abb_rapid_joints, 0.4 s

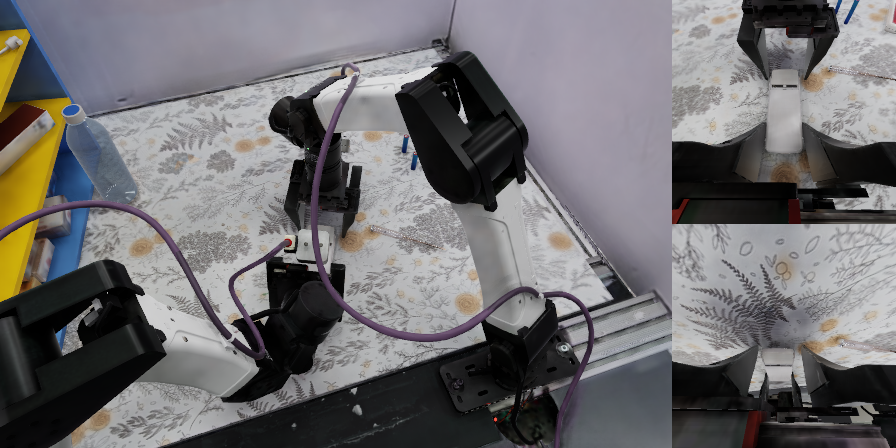R joints 26 121 87 -55 1 51, 326 -119 13, 2 -1 -100, -42 -91 1, 70. L joints -74 113 43 38 -45 -23, 225 -69 23, 85 -38 -36, -41 -91 0, 54. Camera -137 3 702, 55 -17 -82, -31 -95 0
T_ROB_R: MoveAbsJ [25.6,121.1,86.9,-54.9,0.5,51.1], vmax, fine, tool0;
T_ROB_R: g_MoveTo 69.8;
T_ROB_L: MoveAbsJ [-74.4,112.5,43.3,38.5,-45.4,-22.9], vmax, fine, tool0;
T_ROB_L: g_MoveTo 54.5;

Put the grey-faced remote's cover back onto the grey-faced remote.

T_ROB_R: MoveAbsJ [25.6,119.8,86.9,-54.9,0.8,51.0], vmax, fine, tool0;
T_ROB_R: g_MoveTo 69.9;
T_ROB_L: MoveAbsJ [-74.3,112.7,43.5,39.0,-44.3,-22.7], vmax, fine, tool0;
T_ROB_L: g_MoveTo 39.6;
